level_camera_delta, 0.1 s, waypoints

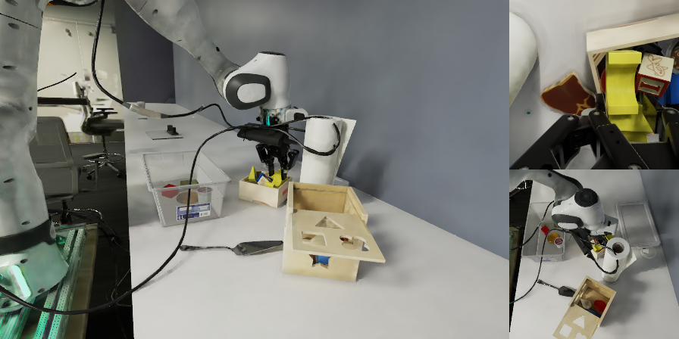R 83 260 767, 12 97 20, -80 -2 60, 42. Camera 351, 1 31 95, 100 -4 0

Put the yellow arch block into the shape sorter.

R504507505500502500501
